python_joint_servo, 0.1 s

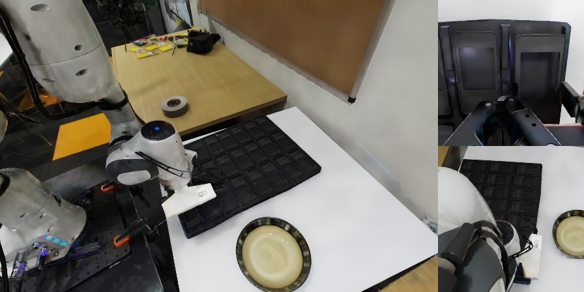R joints -19 24 0 -157 -1 180 -103, 344 -116 63, -1 0 -100, -99 11 1, 51. Camera 304 -496 696, 31 63 -71, 85 -52 -10
arm.servo_j([-0.327, 0.414, -0.001, -2.744, -0.014, 3.150, -1.794])
arm.gripper.move(0.051)

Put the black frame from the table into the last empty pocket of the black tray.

arm.servo_j([-0.326, 0.460, -0.003, -2.724, -0.014, 3.178, -1.794])
arm.gripper.move(0.036)
